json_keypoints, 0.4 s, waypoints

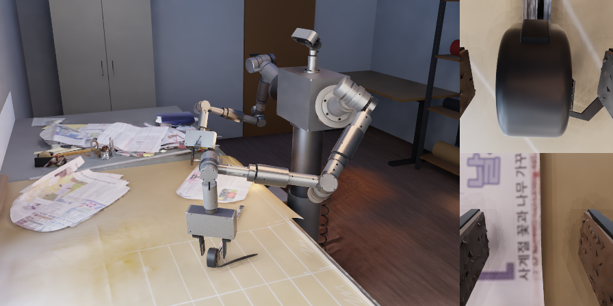R 373 -337 24, 28 42 -86, 83 -56 -1, 46. L 555 484 44, -8 -14 -99, -84 55 -1, 62. Camera 935 1678 837, -32 -88 -34, -94 34 0
{"right": {"points": [339.0, -387.3, 127.0, 345.6, -318.1, 23.9, 399.7, -355.0, 23.4]}, "left": {"points": [565.3, 501.1, 161.9, 520.8, 506.4, 43.2, 589.7, 461.3, 44.0]}}

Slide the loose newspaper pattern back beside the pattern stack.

{"right": {"points": [339.6, -387.0, 122.8, 345.9, -317.8, 19.6, 399.9, -355.0, 18.8]}, "left": {"points": [565.4, 501.1, 162.0, 520.7, 506.4, 43.3, 589.9, 461.2, 44.1]}}
